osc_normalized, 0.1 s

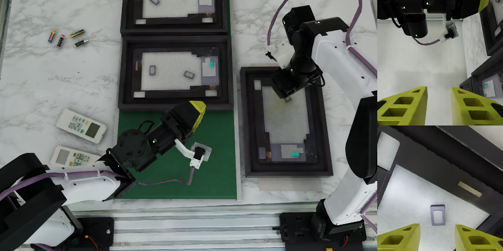R 345 -247 60, -1 -1 -100, 49 -87 0, 30. L 259 -17 166, 63 -78 -3, -1 3 -100, 20. Camera -1 -2 856, 30 2 -95, -2 -100 -3

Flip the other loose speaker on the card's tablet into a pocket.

[0.001, 0.000, -0.024, 0.002, 0.003, 0.019, 0.33, 0.000, 0.000, 0.000, 0.000, 0.000, 0.000, 0.56]
